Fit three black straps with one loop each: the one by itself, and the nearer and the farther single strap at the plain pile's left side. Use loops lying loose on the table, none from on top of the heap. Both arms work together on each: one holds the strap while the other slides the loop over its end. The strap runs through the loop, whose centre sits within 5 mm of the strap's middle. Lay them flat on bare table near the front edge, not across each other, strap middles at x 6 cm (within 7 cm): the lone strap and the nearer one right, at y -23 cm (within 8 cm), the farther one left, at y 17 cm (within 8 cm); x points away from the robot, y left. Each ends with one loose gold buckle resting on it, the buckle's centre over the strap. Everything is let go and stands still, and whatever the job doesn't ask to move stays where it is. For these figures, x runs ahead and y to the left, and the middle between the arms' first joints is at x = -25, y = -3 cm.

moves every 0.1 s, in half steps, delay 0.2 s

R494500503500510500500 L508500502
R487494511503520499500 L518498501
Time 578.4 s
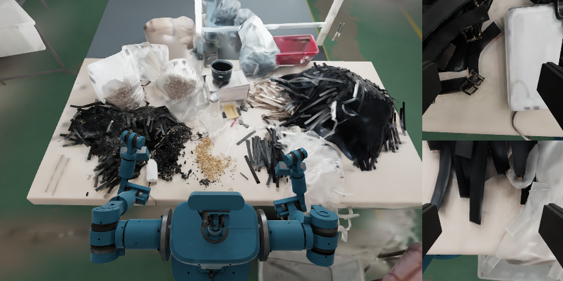C559 R614829386499600500600501498072e618811339 L400827408499600503600501504072e396802354

R471492522503544499500 L534496506
R457490531504566498500e452490523 L550494510
R445488535503578499500e438486527 L570492515
R445486535501586498500 L582492518
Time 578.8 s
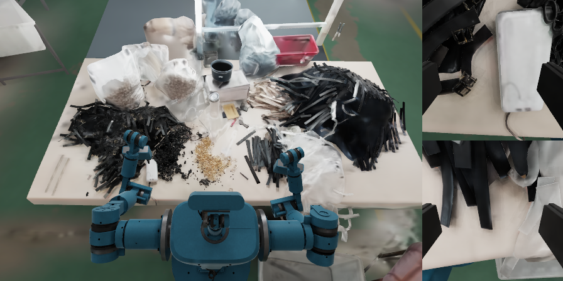C559 R609830389501600501593500463072e610810341 L405827410499600503600501505072e400801355

R439484529499588502500 L590490520501504498500
R439486525499588506500 L594490522503504499500
R442486520498588508500 L594492522507504500500
R443484515498586511500e439478513 L595492520510504499500e535492507
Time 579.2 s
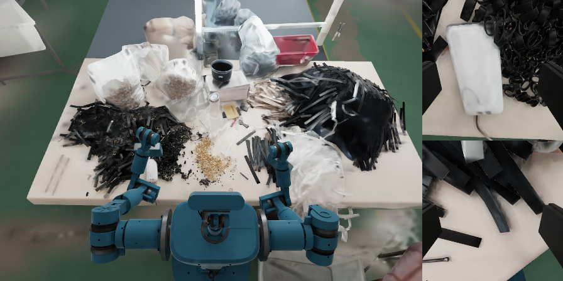C559 R597828394501600498547498412072e595807345 L423825415499600504600501505072e410799359

R442482513501586514500e448484507 L594494517512504500500e529494505
R447484508503588515500 L591494518512506500500
R443484506504588516500 L592494516513506498500
R443482506507586516500 L588494516512504500500
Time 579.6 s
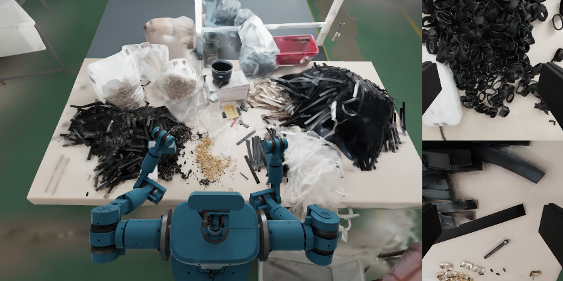C559 R585827396492600500479498402072e582804346 L442823420500599513600500504072e419797361

R449484505510578515500e487512474 L574496513509504501500e514488512
R456486504510570510500 L559496509507504500500e498486515
R473490503509548505500 L535498507504504500500
R483492502507526504500 L525500501
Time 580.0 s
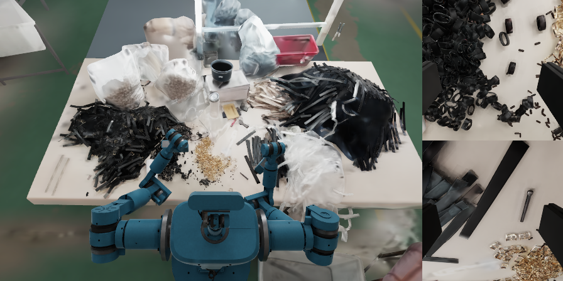C559 R574824399486598514425498434072e574805342 L458822424500598522600499503072e425795362

R490494501503512502500 L513500498
R496494502 L505500496e487496506
R499492502 L503500495e487498506
R499492502
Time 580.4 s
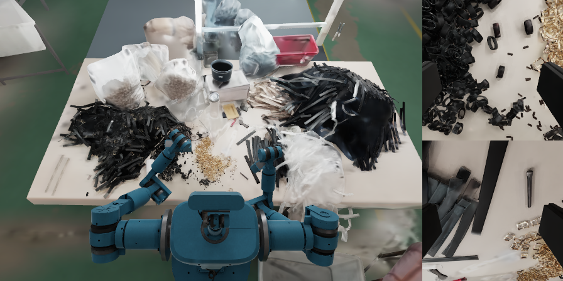C559 R572824399487598518417499444072e574806339 L461822425501597523600499502072e425794363

R498494503 L504500498
R499496502 L504500498
hold
hold
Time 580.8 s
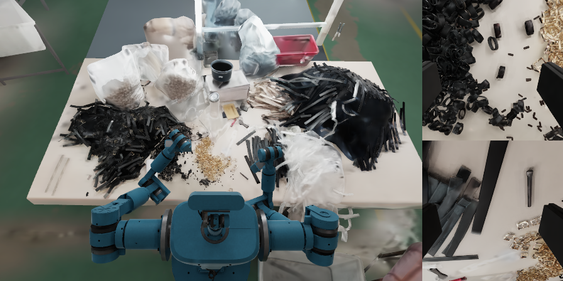C559 R572823399487598518417499444072e574806339 L460822425500597522600499502072e423794363

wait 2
R501502498500502500464 L501502498500512500460
R500504496500504500464 L502506497500524500460
R502512492500506500476 L505512496502548501470
R505518487502510501491e534522481 L507518492500570500486e430494513
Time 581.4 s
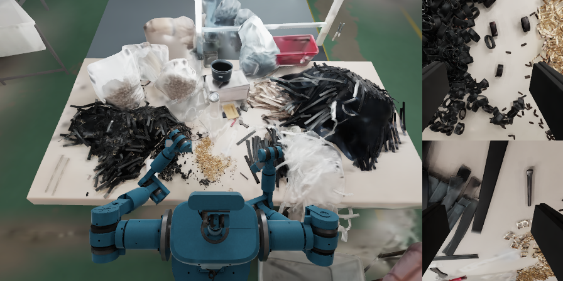C559 R572823399487597519417499444045e575807338 L461823424502597522600499493044e420794364

R507524481502516501500e542530471 L505522491500582500495e418488517
R514532476501518498500 L501522494502588501500
R511534474502520501500 L503522490500590500500
R510536471503522502500 L505522491500592500500
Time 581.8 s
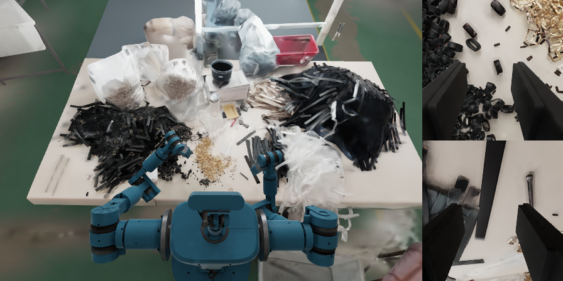C559 R573828396489597521411500454038e579811333 L464827422516597517576499435032e408791366

R507536476502516501500e537528457 L504524493501592503500
R505536484500510500500e550526469 L503524490501590503500
R511532493 L505528491500582500500
R503526495 L504536493500576500500
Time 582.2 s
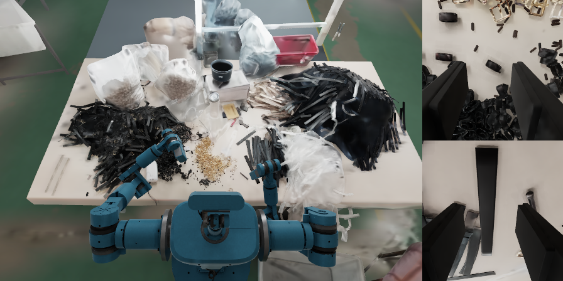C559 R575835392491597524406500465037e582816324 L466832420522597503514500401031e400786370

R502518497e535510492 L502534497499542502500
R501512498e544508500 L500530500499510502500e512514491
R504506500 L500516500e510516490
L502506497
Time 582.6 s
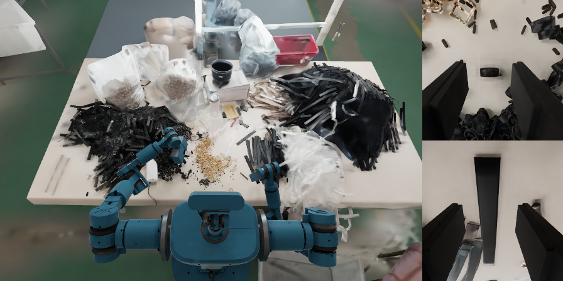C559 R575839392491597524406500465037e588818321 L467839419522598495479500402031e398783372

hold
hold
R502512497 L496512502
R504522493499502502500 L495522504500502500500
R503536490 L496530502
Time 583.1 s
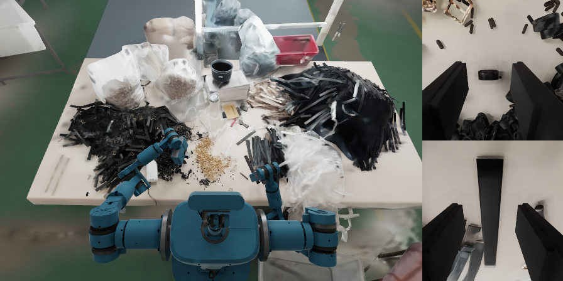C559 R575840391491596525406500465037e591819320 L467840419522598495479499402031e399785371

R503544490e540514470 L497534501
R504534493e543510481 L498526499
R506520497 L501520498
R501510498 L500514500e508514491
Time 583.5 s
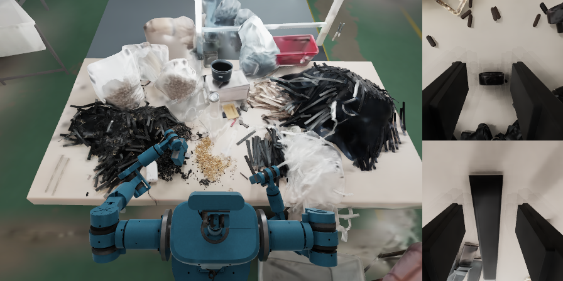C559 R576847390490597524406499467037e595821316 L466846419522597494479499402031e400787370

R501506498 L498510499e508514491
Re520500502 L501506498
Re519500504
hold
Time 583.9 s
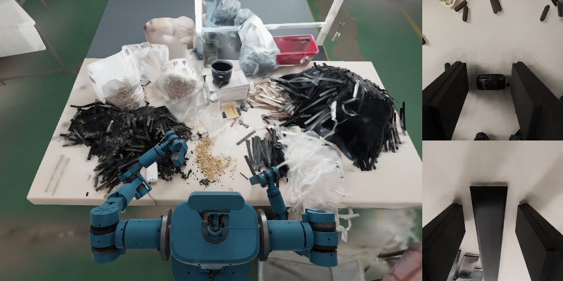C559 R576848390490596525406499466037e597821315 L466849419522597495479499402031e400789369

hold
hold
L500502500
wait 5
L502502501
L502504501
hold
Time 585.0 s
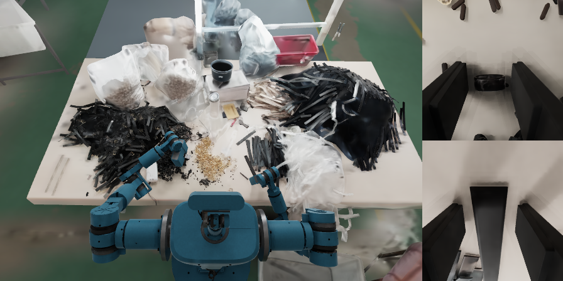C559 R576848390490596524406499466037e599821315 L466849419521598494479499402031e401789368

hold
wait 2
R500500500500500500472 L500500500500500500484
R500500500500500500472 L500500500500500500484
R500500500500500500484 L500500500500500500492
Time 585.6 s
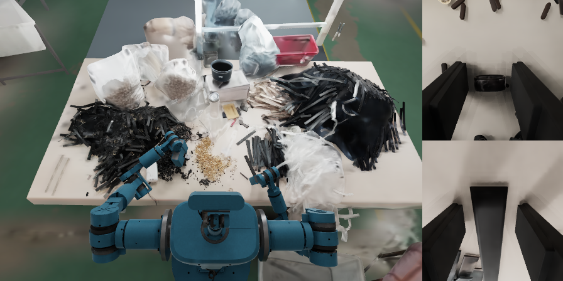C559 R576848390491596525406499466025e599821315 L466849419521598494479499402023e401789368

R500500500500500500495 L500500500500500500493
R500494500500500500495e520498509 L500496500500500500493
R500488500500500500495e523496513 L500492500500500500493
R500462500501498498504 L500464500
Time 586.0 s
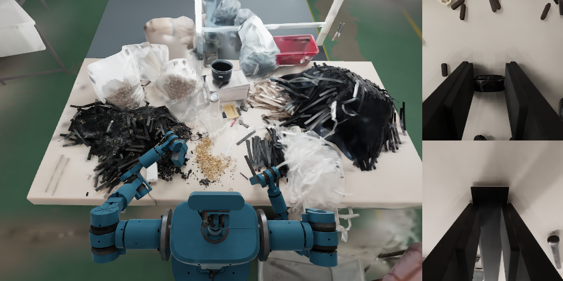C559 R575848390490596524406499467015e599821316 L466849419521598494479499402022e401788369

R497436501 L501440498
R453446489502464501500 L510446462501494498490
R412466472502430501500 L519464423501490498490
R393486461500416500500 L524490394500488500504
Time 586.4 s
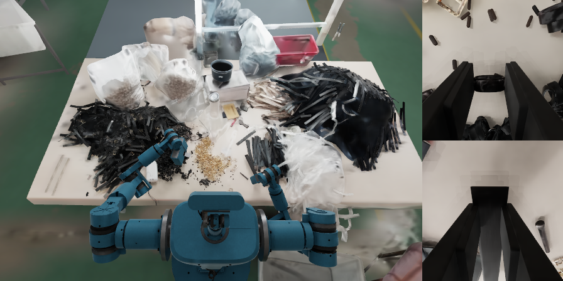C559 R572839388488597523410500456015e600819321 L467839416522597496481500402022e401789368

R385498459500408500500 L528502380500484500500e520574438
R386500457500408500500 L531506375498484499500e533578427
R387500456500410500500 L534506374499486497500
R407502465502428501500 L527506393501488498500
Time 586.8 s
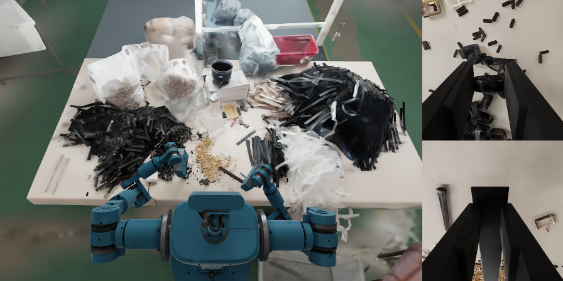C559 R548838378476597509458499409015e597817327 L472838392522598498493499400022e403800358

R430502473500448500500 L523504412498490499500e546552432
R460506481500474500500e501488522 L527504446e554538446
R481506489500494500500e515496511 L533504471
R499506495 L529504489
